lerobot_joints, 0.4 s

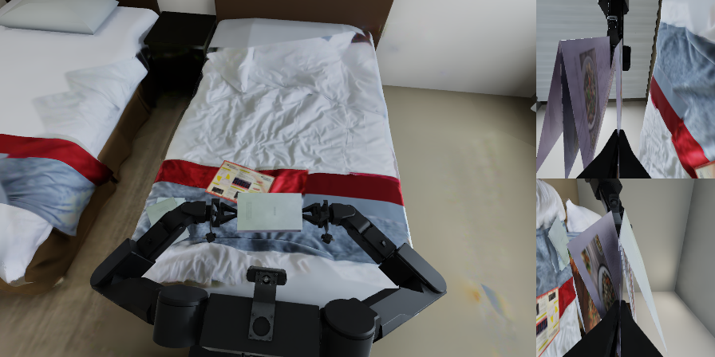R joints -50 51 59 -104 21 0 -50, 380 -93 263, -10 99 8, 0 -8 100, 2. L joints 29 -53 -28 117 -30 -22 42, 361 124 252, 14 -99 -8, -1 8 -100, 1. Camera -101 -2 1152, 57 3 -82, 9 -100 3
{"right_j1.pos": -50.1, "right_j2.pos": 51.0, "right_j3.pos": 59.5, "right_j4.pos": -103.8, "right_j5.pos": 20.6, "right_j6.pos": -0.3, "right_j7.pos": -50.5, "right_grip.pos": 2, "left_j1.pos": 28.7, "left_j2.pos": -53.4, "left_j3.pos": -28.0, "left_j4.pos": 116.9, "left_j5.pos": -29.9, "left_j6.pos": -22.4, "left_j7.pos": 42.2, "left_grip.pos": 1}

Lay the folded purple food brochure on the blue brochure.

{"right_j1.pos": -50.0, "right_j2.pos": 50.4, "right_j3.pos": 59.7, "right_j4.pos": -103.2, "right_j5.pos": 20.8, "right_j6.pos": -0.3, "right_j7.pos": -50.5, "right_grip.pos": 0, "left_j1.pos": 28.5, "left_j2.pos": -53.4, "left_j3.pos": -28.0, "left_j4.pos": 116.9, "left_j5.pos": -29.9, "left_j6.pos": -22.4, "left_j7.pos": 41.8, "left_grip.pos": 0}
